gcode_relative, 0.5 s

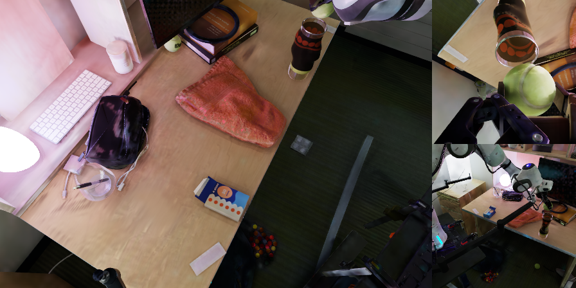R 701 -334 296, 45 -23 -86, 45 89 -1, 63. Camera 413 351 804, 32 -32 -89, -69 -72 1

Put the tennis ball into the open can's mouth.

G91 G1 X1.4 Y-9.2 Z0.9 A0.0 B0.0 C0.0 S26.0
